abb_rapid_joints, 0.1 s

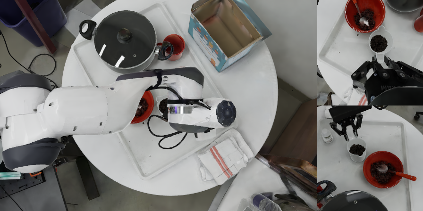R joints -9 70 -7 -56 19 110 32, 700 -109 79, -19 25 -95, 80 60 0, 33. Camera 553 -243 1102, 7 19 -98, 93 -37 0
MoveAbsJ [-8.8,69.7,-7.3,-55.6,19.3,109.7,31.8], vmax, fine, tool0;
g_MoveTo 33.3;

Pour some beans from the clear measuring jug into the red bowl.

MoveAbsJ [-8.6,68.7,-7.3,-57.1,19.3,110.2,31.7], vmax, fine, tool0;
g_MoveTo 0.0;
